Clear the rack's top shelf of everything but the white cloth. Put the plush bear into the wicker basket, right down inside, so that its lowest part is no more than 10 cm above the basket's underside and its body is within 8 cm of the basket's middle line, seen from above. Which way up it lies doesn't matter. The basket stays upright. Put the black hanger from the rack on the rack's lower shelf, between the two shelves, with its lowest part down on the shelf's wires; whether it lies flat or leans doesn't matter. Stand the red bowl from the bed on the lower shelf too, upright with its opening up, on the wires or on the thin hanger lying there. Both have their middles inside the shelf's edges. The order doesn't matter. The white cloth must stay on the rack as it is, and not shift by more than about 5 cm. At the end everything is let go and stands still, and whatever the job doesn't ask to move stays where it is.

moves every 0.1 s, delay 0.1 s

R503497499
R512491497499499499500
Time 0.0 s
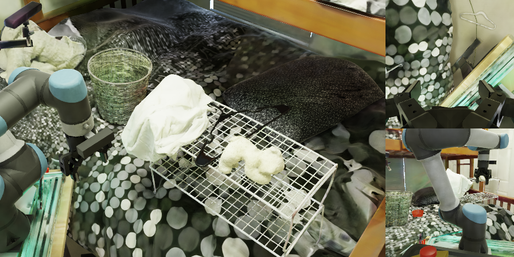C541 R429697427500600502433501426085

R527480494498498499500
R545469490497497498500
R565458488496496497500
R584450487495495496500
R602445488494495495500
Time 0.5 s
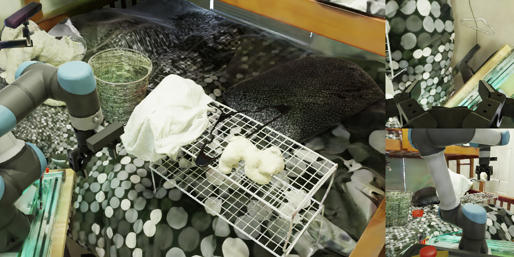C541 R439689425502600500435501424085

R617445491493494494500
R594458495495495495500
R602462500495495494500
R609466505495494494500
R621469511494494493500
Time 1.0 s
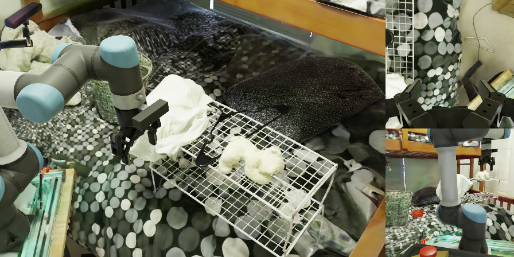C541 R469674422508600494439500421085

R598478511495495495500
R602483517495495494500
R601489522496495494500
R604494527496495494500
R602498531496495494500
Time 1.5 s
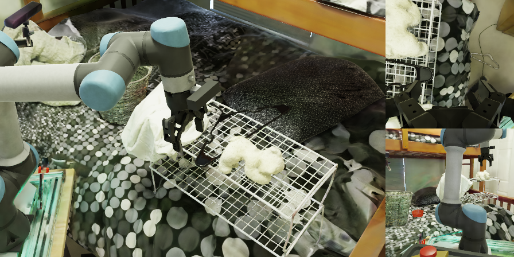C541 R504666426516598489444500417085

R592502532496495494500
R576505529497496495500
R556506524498497496500
R536506516499498498500
R520505510
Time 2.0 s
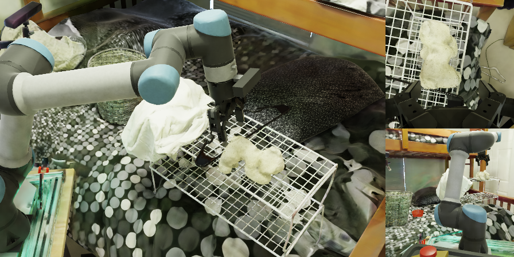C541 R526666434521597487447500415085

R510504506
R505503503
R502503502
R501503502
R500502501
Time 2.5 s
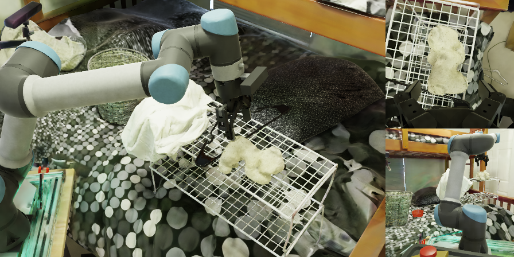C541 R530667436522597487448500415085

R500502501
hold
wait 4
R505513498500501500500
R515543495500503500500
R523574492500504500500
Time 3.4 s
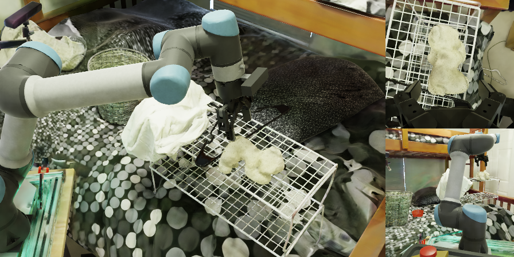C541 R530669436522597487448500415085

R524583492500505500500
R518568493500504500500
R511547494
R506527495
R503514496
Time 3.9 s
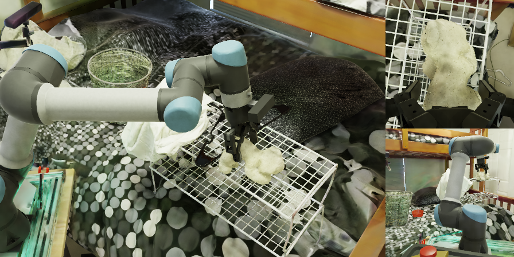C541 R536687435521597486445500417085

R501508497
R500504497
R500503498
R500501498
hold
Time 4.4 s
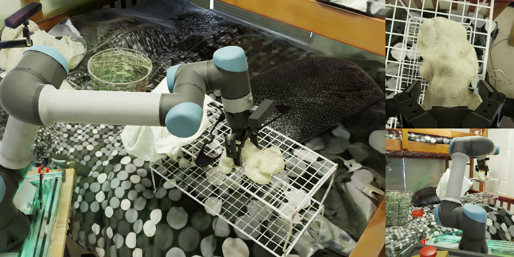C541 R536690434521597486444500417085

hold
hold
hold
hold
R500499501500499500460
R500499501500499500460
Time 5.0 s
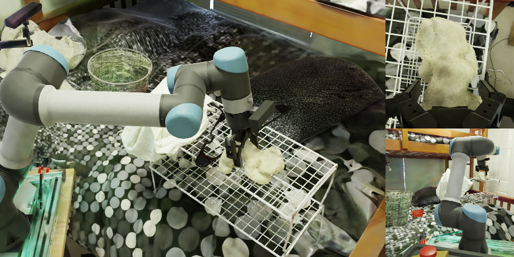C541 R536690434521597486444500417085

R500499501500499500460
hold
R500499501500500499460
R500500500500500500460
R500500500500500500460
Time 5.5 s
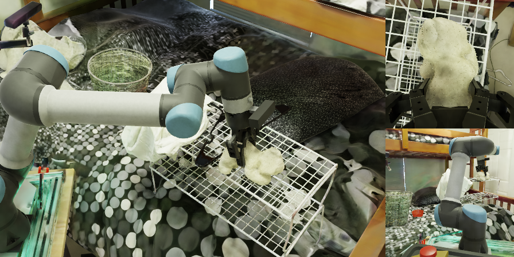C541 R536690434521597486444500417056

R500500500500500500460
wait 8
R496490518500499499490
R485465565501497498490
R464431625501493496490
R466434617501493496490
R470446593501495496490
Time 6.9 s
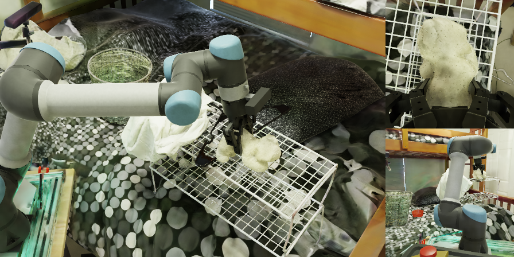C541 R534684446522597487446501416056

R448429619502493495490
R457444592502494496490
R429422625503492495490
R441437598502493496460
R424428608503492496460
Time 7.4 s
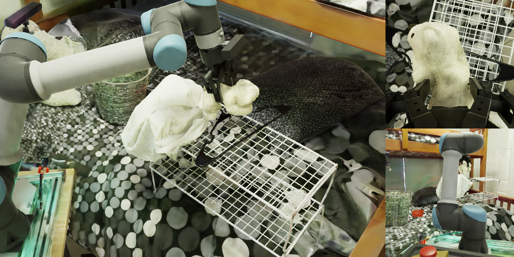C541 R518663483528596491453505412050

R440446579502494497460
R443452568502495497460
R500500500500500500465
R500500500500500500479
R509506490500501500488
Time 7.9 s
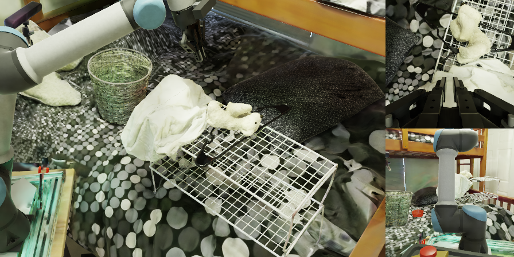C541 R505651501530595494458507410008

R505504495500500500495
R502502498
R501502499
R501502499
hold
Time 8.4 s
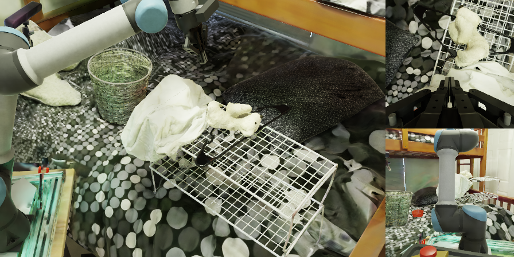C541 R506653499530595494457507410001

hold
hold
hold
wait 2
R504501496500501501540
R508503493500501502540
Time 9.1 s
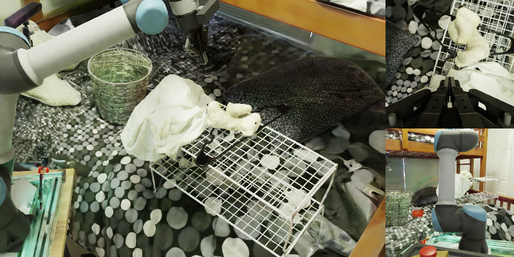C541 R507653499530595494457507410001

R512504489500501502540
R515506487500501503540
R517507486500501503540
R518508485500501503540
R518509485500501503529
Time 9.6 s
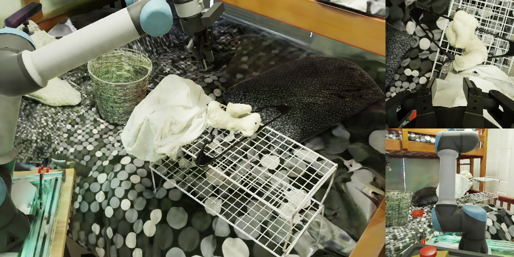C541 R510654496528596493456506410041

R517509486499501503529
R518509486499501503517
R518509486499501504500
R518509485500501504500
R518509485500501504500
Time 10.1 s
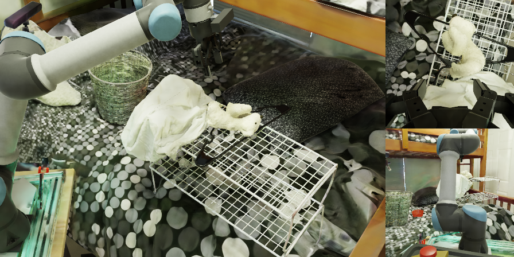C541 R515656491525597493455505411070

R518509485500501504500
R519509485500500503500
R518508485500500503500
R515507488
R514507489500500502500
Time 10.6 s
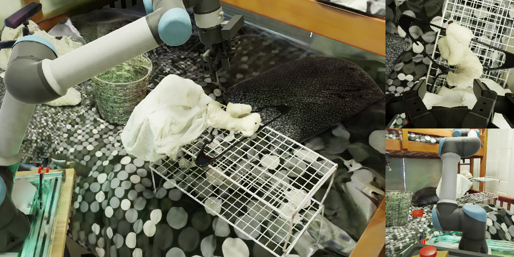C541 R520658487521597493455503411070

R513507490500501502500
R512506490
R512506491500501503500
R511506491
R510506492
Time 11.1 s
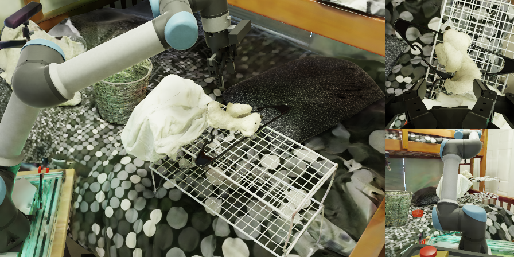C541 R524660483519598492454502411070

R510506493
R509505493
R508505494500500502500
R508504495
R507504495
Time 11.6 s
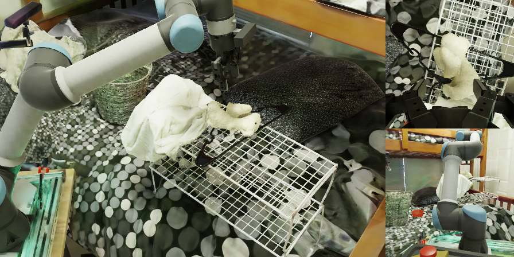C541 R526661481518598492454502411070

R506504496
R506504496
R504503497
R504503498499501501500
R504503498
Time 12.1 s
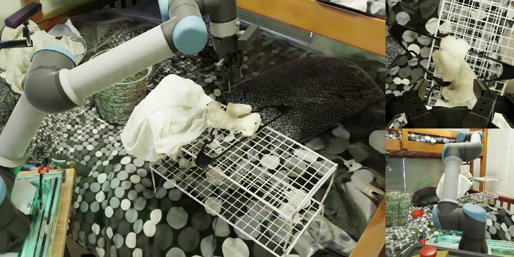C541 R528662480517598492454501411070

R504503498
R504503498
R504503498
R504503497
R504503497500500501500
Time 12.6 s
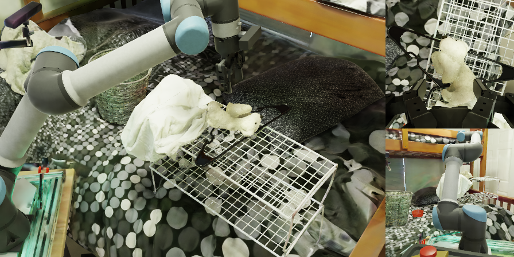C541 R529662479517598492453500412070

R504503497
R504503497
R504503497
R504503498
R503503498
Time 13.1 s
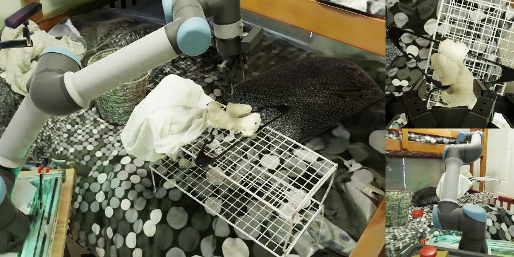C541 R530662478516598492453500412070

R502503499
R502503499
R501503500
R501503500
R501502500
R501502500
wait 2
